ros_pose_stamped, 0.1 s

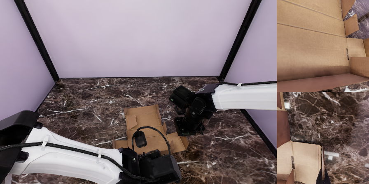R 259 -183 46, 15 5 -99, 15 -99 -3, 1. L 163 -49 41, 66 -27 -70, 12 -88 46, 0. Camera -87 1 580, 76 0 -65, 0 -100 -1
right_pose: {position: {x: 0.2591, y: -0.1830, z: 0.0463}, orientation: {x: -0.994, y: -0.075, z: -0.075, w: 0.022}}
right_gripper: {position: 0.0009}
left_pose: {position: {x: 0.1627, y: -0.0490, z: 0.0409}, orientation: {x: 0.911, y: 0.139, z: 0.333, w: 0.199}}
left_gripper: {position: 0.0000}

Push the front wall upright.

right_pose: {position: {x: 0.2591, y: -0.1830, z: 0.0462}, orientation: {x: -0.994, y: -0.075, z: -0.076, w: 0.022}}
right_gripper: {position: 0.0000}
left_pose: {position: {x: 0.1655, y: -0.0483, z: 0.0397}, orientation: {x: 0.912, y: 0.138, z: 0.332, w: 0.199}}
